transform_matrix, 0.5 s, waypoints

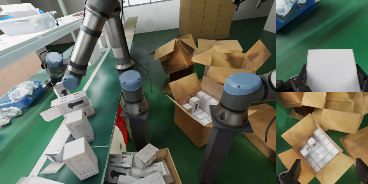R 376 -311 1176, 51 1 -86, 0 -100 -1, 88. L 13 797 888, 29 63 -72, 90 -44 -3, 74. Camera -566 5 1314, 76 29 -59, 26 -96 -13
right matrix: 0.862 -0.003 0.507 0.376 -0.007 -1.000 0.005 -0.311 0.507 -0.008 -0.862 1.176; gripper: 0.088
left matrix: 0.335 0.897 0.287 0.013 0.638 -0.440 0.632 0.797 0.694 -0.028 -0.720 0.888; gripper: 0.074

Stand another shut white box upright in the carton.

left matrix: 0.443 0.879 0.174 0.014 0.587 -0.431 0.685 0.797 0.678 -0.201 -0.707 0.895; gripper: 0.075
